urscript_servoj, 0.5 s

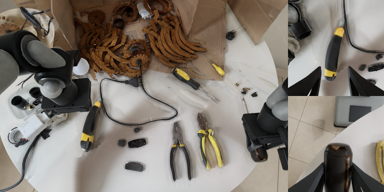R joints -54 30 -60 -53 -28 -83 -77, 377 -199 57, -40 -3 -92, -8 100 0, 37. L joints -74 29 -91 -49 122 57 10, 465 242 95, 0 -12 -99, 4 -99 12, 39. Camera 280 79 603, 39 1 -92, 1 -100 -1
servoj([-0.9396, 0.5155, -1.0526, -0.9237, -0.4955, -1.4431, -1.3487]) # right
rq_move(151) # right
servoj([-1.2975, 0.5085, -1.5909, -0.8606, 2.1274, 0.9977, 0.1700]) # left
rq_move(144) # left

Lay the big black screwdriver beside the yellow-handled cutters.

servoj([-0.8905, 0.5037, -0.9890, -0.9208, -0.5665, -1.4792, -1.3500]) # right
rq_move(255) # right
rq_move(143) # left
